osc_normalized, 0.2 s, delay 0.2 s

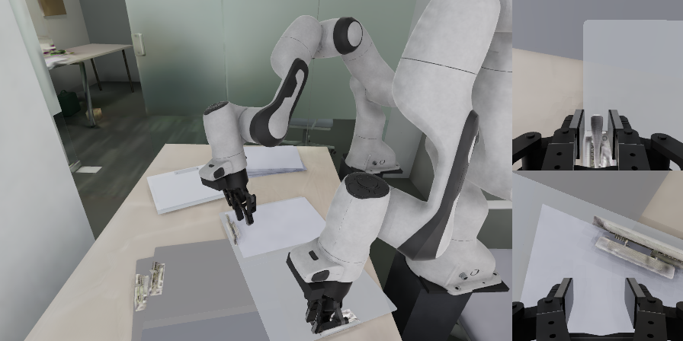R 515 153 75, -20 17 -96, 59 -77 -26, 40. L 370 470 54, 16 5 -99, 30 -95 0, 20. Camera 508 851 636, -3 -86 -50, -100 4 0

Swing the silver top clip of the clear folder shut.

[0.092, -0.129, 0.016, 0.072, 0.065, 0.135, 0.06, 0.000, 0.000, 0.000, 0.000, 0.000, 0.000, 0.52]
